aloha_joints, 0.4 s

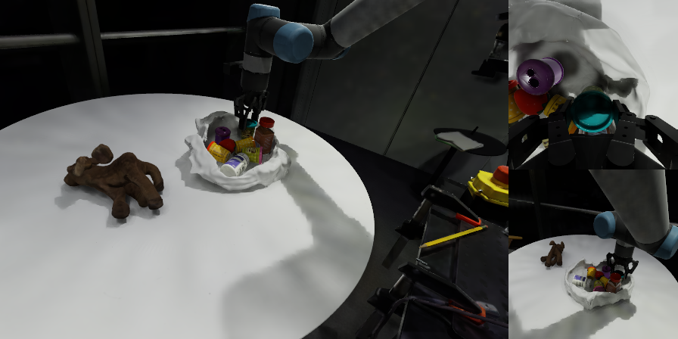R joints -200 -42 81 -129 -90 -21, 721 -119 79, -1 0 -100, 1 -100 0, 47. Camera 280 486 420, 45 -70 -56, -77 -62 15
[-3.489, -0.729, 1.416, -2.251, -1.573, -0.360, 0.55]

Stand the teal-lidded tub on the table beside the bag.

[-3.481, -0.870, 1.387, -2.082, -1.574, -0.262, 0.08]
